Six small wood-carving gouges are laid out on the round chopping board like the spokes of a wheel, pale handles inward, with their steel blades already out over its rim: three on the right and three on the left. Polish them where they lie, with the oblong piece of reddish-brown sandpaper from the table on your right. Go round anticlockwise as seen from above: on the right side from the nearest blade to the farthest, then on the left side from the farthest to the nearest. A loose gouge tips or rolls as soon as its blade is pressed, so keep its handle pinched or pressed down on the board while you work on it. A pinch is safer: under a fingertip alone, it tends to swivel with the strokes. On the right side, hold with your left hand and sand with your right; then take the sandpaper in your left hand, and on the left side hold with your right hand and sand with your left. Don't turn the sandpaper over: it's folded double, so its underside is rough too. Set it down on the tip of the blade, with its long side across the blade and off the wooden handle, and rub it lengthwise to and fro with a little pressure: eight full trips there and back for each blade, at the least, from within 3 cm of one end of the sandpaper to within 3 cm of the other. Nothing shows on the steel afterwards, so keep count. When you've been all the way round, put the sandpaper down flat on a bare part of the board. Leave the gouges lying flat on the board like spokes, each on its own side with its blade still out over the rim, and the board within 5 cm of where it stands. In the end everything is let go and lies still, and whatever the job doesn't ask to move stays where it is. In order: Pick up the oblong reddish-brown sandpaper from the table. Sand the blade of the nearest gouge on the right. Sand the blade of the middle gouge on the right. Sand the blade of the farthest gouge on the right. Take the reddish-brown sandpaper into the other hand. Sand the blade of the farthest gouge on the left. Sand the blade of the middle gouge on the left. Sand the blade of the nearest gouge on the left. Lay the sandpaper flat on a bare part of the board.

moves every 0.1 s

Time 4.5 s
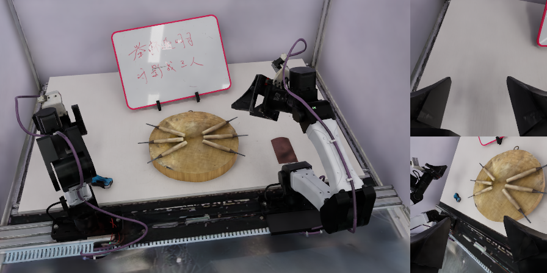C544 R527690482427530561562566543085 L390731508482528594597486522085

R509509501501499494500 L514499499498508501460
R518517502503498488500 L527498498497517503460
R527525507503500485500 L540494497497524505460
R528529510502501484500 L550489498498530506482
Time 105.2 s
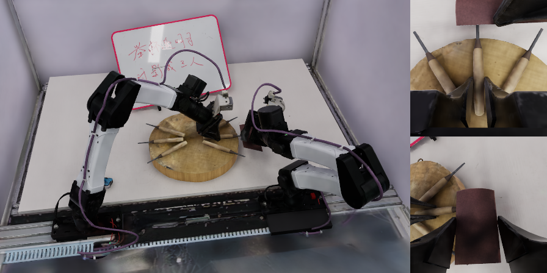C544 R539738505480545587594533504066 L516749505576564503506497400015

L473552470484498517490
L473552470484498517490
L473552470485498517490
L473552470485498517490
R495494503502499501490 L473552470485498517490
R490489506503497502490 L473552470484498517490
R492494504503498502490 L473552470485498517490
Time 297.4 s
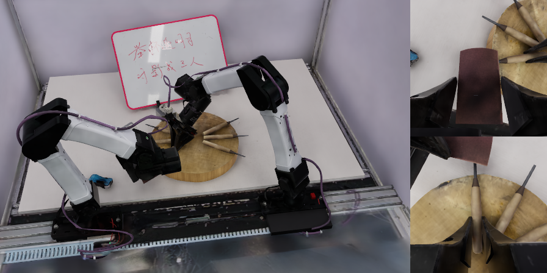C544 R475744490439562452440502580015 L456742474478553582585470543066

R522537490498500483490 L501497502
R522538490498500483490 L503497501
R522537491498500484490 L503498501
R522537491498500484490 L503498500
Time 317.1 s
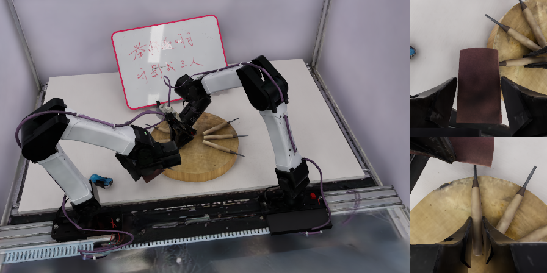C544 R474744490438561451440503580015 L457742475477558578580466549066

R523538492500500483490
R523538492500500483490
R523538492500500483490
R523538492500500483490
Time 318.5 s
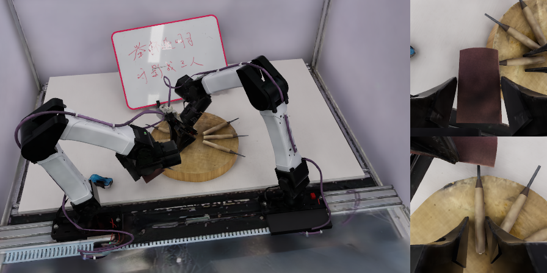C544 R475744489439561450440505579027 L457742475477559578581466549066

R491485507504500506500
R491475508507500508500
R490467509509500510500
R490459509510500512500
R490460509510500511500
R491463507509500511500
R492470506507500509500
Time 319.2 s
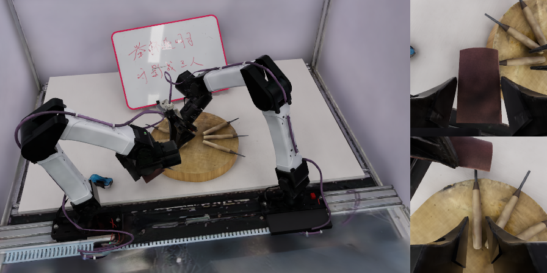C544 R475740490437561452440500580027 L457742475477559578581466549066

R492475506506500508500
R493476505505500507500
R493476504505499507500
R493478504505500507500
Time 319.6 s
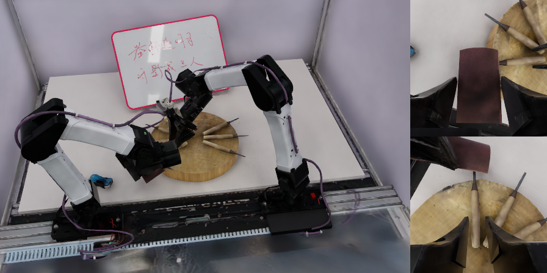C544 R474738490436561453440497580027 L457742475477559578581466549066

R494482504504500506500
R495488503503500504500
R497496501
R498501500
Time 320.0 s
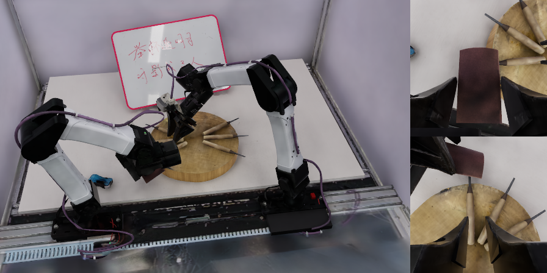C544 R473734491433560456440491579027 L457742475477559578581466549066

hold
hold
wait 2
R499502499
R500503499
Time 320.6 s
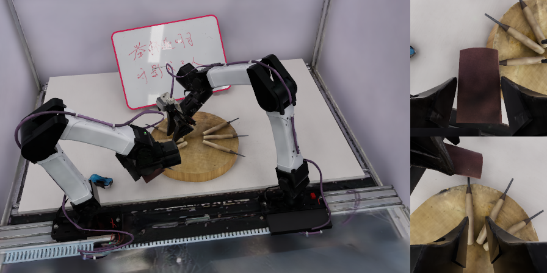C544 R473734491433560456440491580027 L457742475477559578581466549066

R500503499
R500503499
R500503499
R500503499
R500503499
R500502499
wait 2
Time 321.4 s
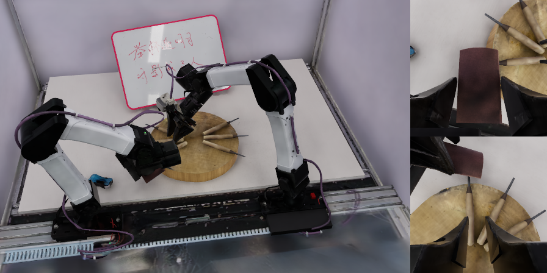C544 R473734491433560456440492580027 L457742475477559578581466549066

hold
R512492497497499498500 L501492501502501501490
R524484495495498496500 L501483502503502503490
R534484504496504495500 L503479503504504503490
R540486513498510495500 L505475505504505503490
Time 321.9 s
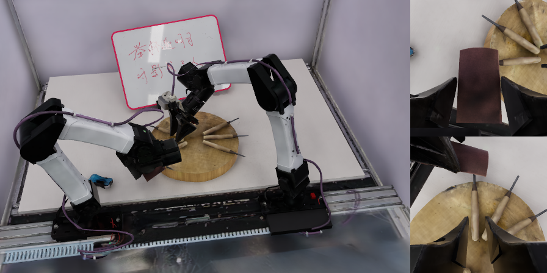C544 R476732491435560454440497580027 L458740475479559578580465548066

R544485519500518496500 L505479505504507504490
R546483517500523496500 L506483505504509505490
R546484514500525496500 L511485505504516506490
R544486516500526496500 L518486506504522505490
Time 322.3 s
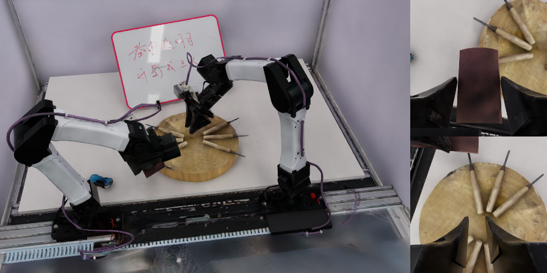C544 R488727496428560466457499590027 L460736475485558580585467540066

R545492518500526495500 L521487506506526505490
R546495519499527495500 L521491506506528506490
R547497518499527494500 L522494505506529507490
R547497517499527494500 L524495505505530506490
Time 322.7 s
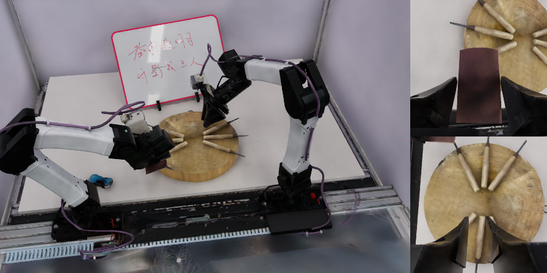C544 R499724501423561483481502598027 L465733476504553585594469516066

R546497517500527494500 L525495504505530505490
R547498517499526495500 L526494504506530504490
R547499517499527494540 L527495504506530503490
R548500517499527494540 L528495503506531503490
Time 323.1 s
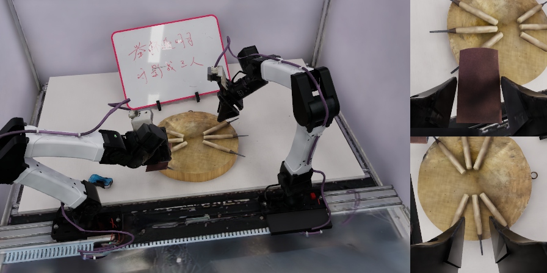C544 R511721507422563501505505600052 L469733476522551583596474491066

R548501515498527494540 L528495503506531502490
R548501514498527494519 L529493502507532501490
R545493517502524497514 L530494501507532501490
R541486519505521499505 L530494500507532501490
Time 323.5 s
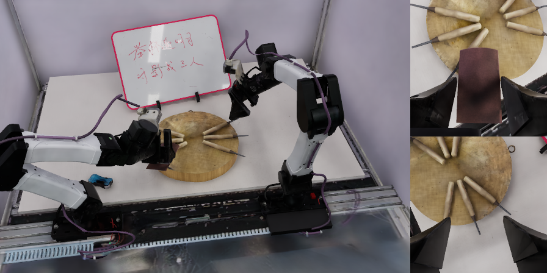C544 R523718512425564518528506596084 L473734476540550577592478466066

R529489513505514499500 L532489501508533500490
R518495508504509498500 L533485502508533498490
R509500503503505497500 L533485503509533498490
R507501503503504497500 L533486502509533498490
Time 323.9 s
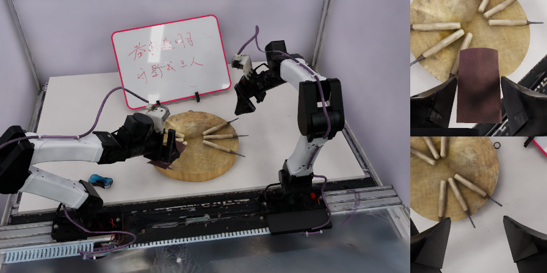C544 R527716515426562525536505593084 L478734477556550566581483444066

R507501503503503497500 L533486501509533498490
R508501503503503497500 L532485501510533498490
R507502501502503497500 L532482501510533497490
R505502500502502498500 L533479503511533497490
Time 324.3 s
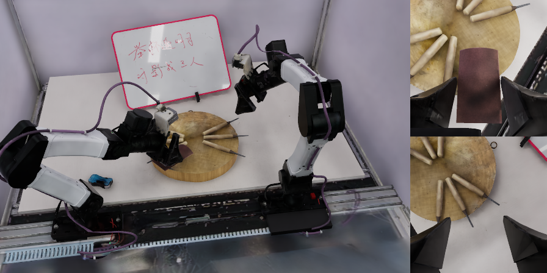C544 R528716515427563528537502593084 L481737477568552551565487426066

R504503500 L531482502510533497490
R502503500 L529486500509533498490
R501502501 L527488499508533498490
L527488500508533497490
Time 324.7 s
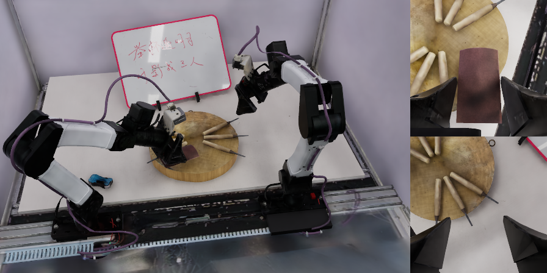C544 R528716515428563529538501593084 L486737477578553534545491411066

L526488501508533497490
L525490501508532497490
L530491504509527496490
L534490505509523494490
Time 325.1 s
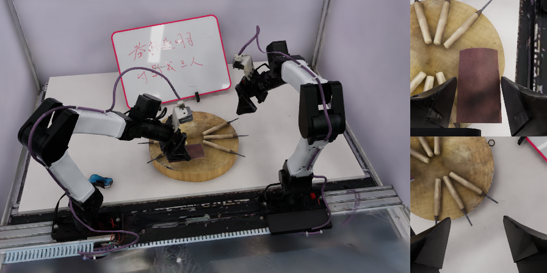C544 R528716515428563529538500592084 L491737479583553518524495403066

L531490504508517494490
L524494503506512493490
L518496501505509493490
L516498499504507493490
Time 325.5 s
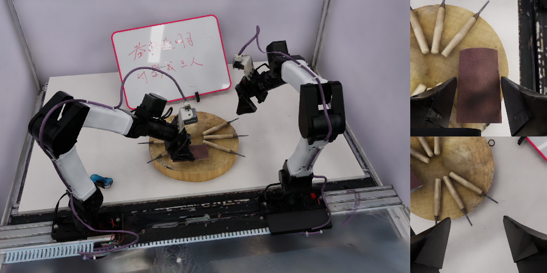C544 R528716515428563529538500592084 L494740481584553514518497402066

L514501498502506494490
L512502496502506495490
L510505495501506496490
L509506494500505496490
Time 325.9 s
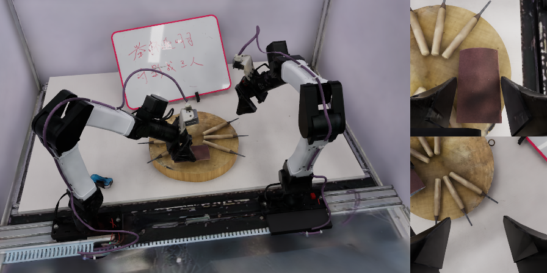C544 R528716515428564529538501592084 L495741482584553514517498402066

L509506494500505496490
L509505494500505496490
L509502494500505496490
L509499494501505495490
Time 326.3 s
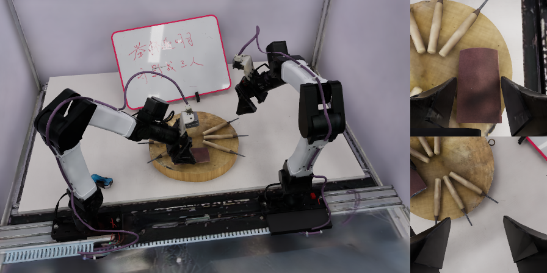C544 R528716515428564529538501592084 L495744481583553513518497402066

L509498494501505495490
L509498494501505495490
L509497494500505495490
L509497494500505496490
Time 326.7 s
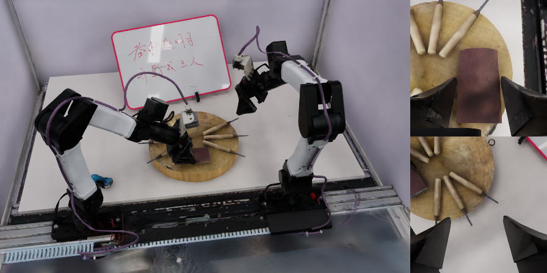C544 R528716515428564529538501592084 L495744481584552513517498401066

L508498494500505496490
L506498495500503497490
L503499498
hold
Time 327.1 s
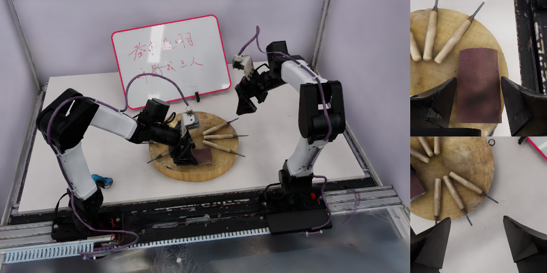C544 R528716515428564529538501592084 L497743480586550510513498401066

hold
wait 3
L499505500
L499508500
L499510500
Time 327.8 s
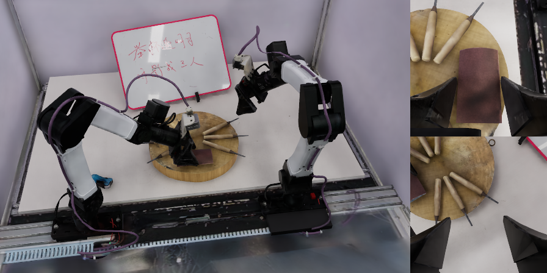C544 R528716515428563529538501592084 L497744480586550510513497401066

L499510501
L500508502
L500506502
L500504502501500500506
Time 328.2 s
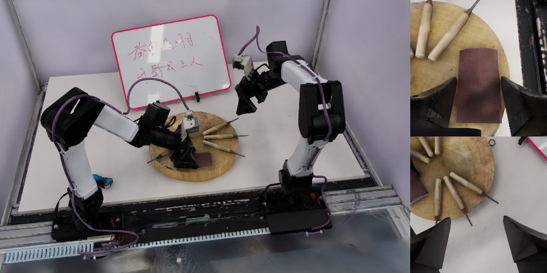C544 R528716515428563529538501592084 L497747479586550509513496401066

L500503502
L500502502
L500502502
L499502501
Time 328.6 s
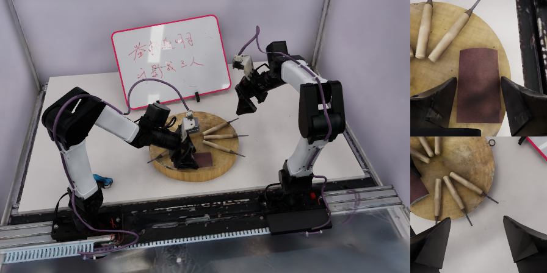C544 R528716515428563529538501592084 L497748480586550510513497401066

L499501501
L499502501
L499502501
L499502501
L499501501
L498501501
L498501501
L499501500
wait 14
L500498500500500500508
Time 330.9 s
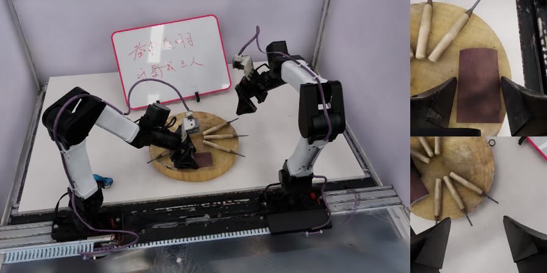C544 R528716515428563529538501592084 L497748480586549510513497401066

L502494499501501499500
L500498500500500500514
L499501501
L500500501500499500509
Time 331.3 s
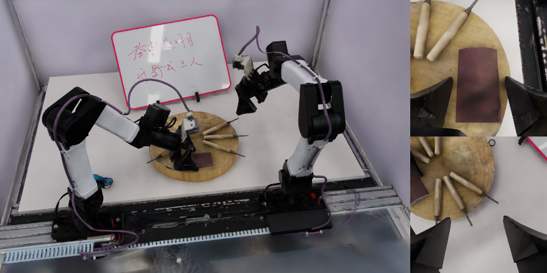C544 R528716515428563529538501592084 L497748479586550509512497401079

L500500502
hold
L500500502
L500500502
L501490500500500500506
L502481498500502500506
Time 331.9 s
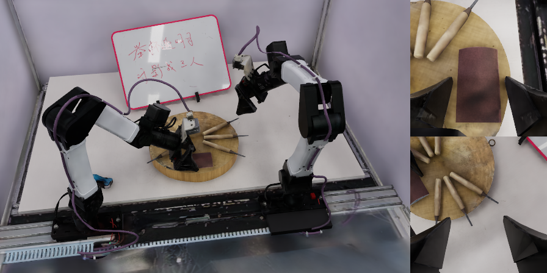C544 R528716515428563529538501592084 L497748479586550509512496401082

L501474497500503500505
L500468496500503499500
L497458497502504497500
L493451497503505496500
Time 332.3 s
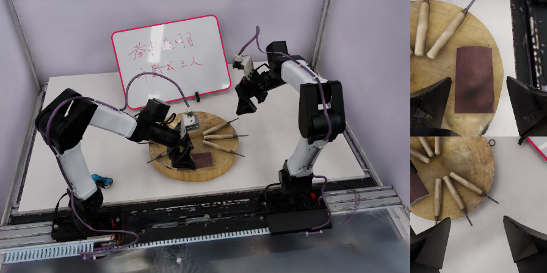C544 R528716515428563529538501592084 L495743477584554507512494401084

L486451497503506495500
L479453497503506495500
L473461496503506495500
L470466493502507495500
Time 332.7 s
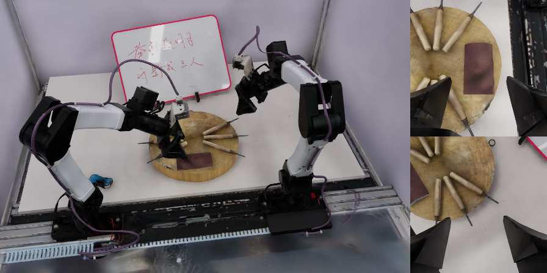C544 R528716515428563529538501592084 L487733479585553508512496401084

L469469492502508495500
L469470492502508494500
L469470492503508494500
L468472491503508494500
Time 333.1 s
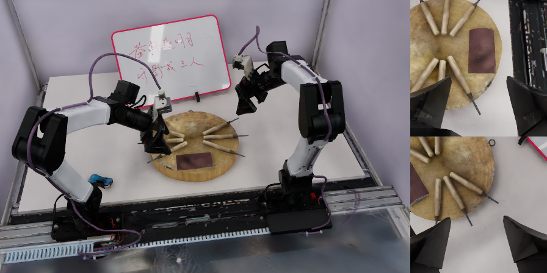C544 R528716515428563529538501592084 L475728479585552509513496401084

L469474491503509494500
L469477491502509493500
L470478490502508493500
L474479490502508493500
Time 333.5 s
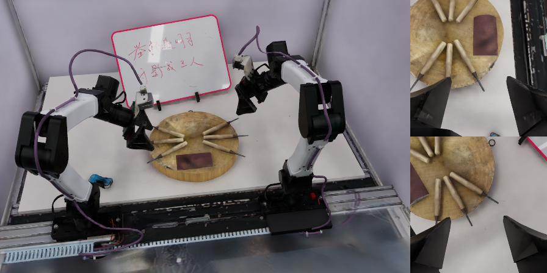C544 R528716515428563529538501592084 L462724480585552509513497401084

L483481490502508493500
L488485493502507493500
L492488496501504494500
L493489500501502494500
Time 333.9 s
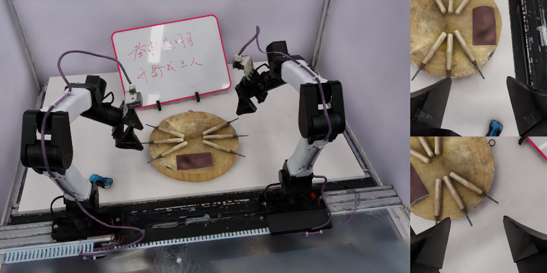C544 R528716515428563529538501592084 L456724479585553507511496401084

L496488502502501494500
L497488503502501494500
L498488504502501494500
L498488505502501494500
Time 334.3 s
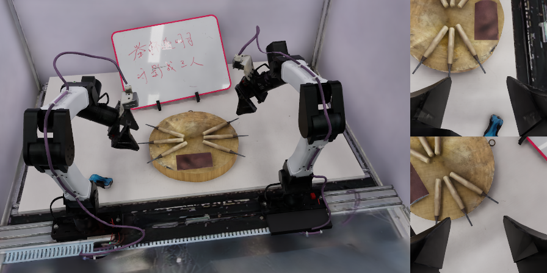C544 R528716515428563529538501592084 L453724480584554509513496401084

L499487505502501494500
L500487504502501494500
L502487503502501494500
L504487502502501494500
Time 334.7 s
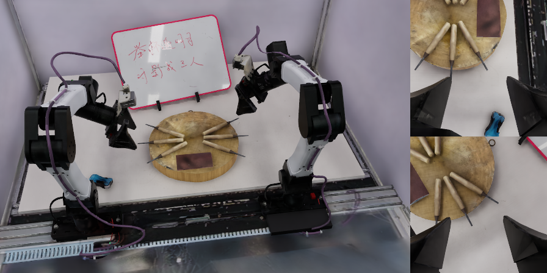C544 R528716515428563529538501592084 L451724481584554509514496401084

L505487502502501494500
L506487502502501494500
L506487502502501494500
L506487502502501494500
L505488502502501494500
L505491501501501495500
